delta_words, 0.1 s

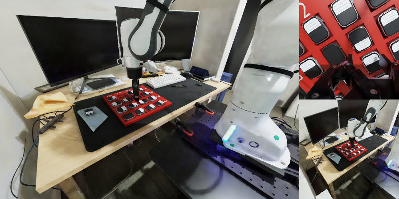R -66 313 546, 3 100 0, 9 -1 -100, 56. Camera 368, 0 52 86, 100 -1 0

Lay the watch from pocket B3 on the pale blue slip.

R right 19 down 1 away 8 ccw 9 tipleft 2 open 1
